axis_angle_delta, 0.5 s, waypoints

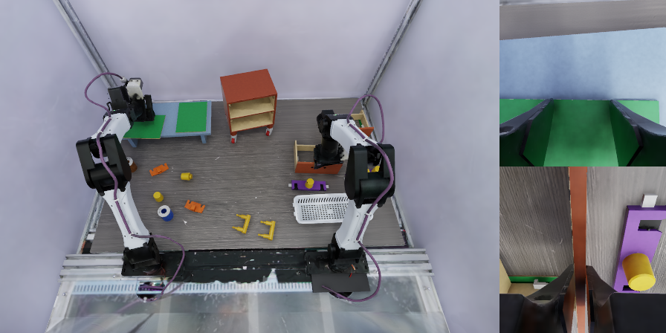R 349 -281 58, 0 -17 -98, -100 5 -1, 8. L 582 408 109, 81 -2 -58, -3 -100 0, 55. Camera -164 -24 929, 51 0 -86, -1 -100 -1

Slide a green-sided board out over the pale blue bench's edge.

right position: 0.0 0.0 0.0; rotation: -0.60 0.80 0.03 0.3; gripper: 0.0
left position: -1.4 0.4 3.8; rotation: 0.24 0.97 0.02 2.7; gripper: 5.6
